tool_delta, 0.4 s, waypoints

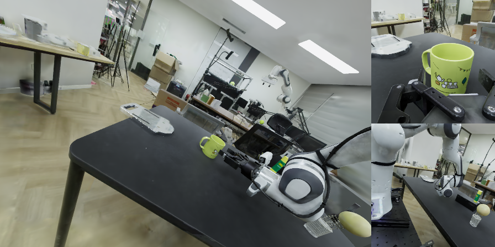R 339 229 482, -63 16 76, 77 -1 64, 84. Camera 306, 20 36 91, 88 -48 0

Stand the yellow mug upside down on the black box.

R488507533500499500500
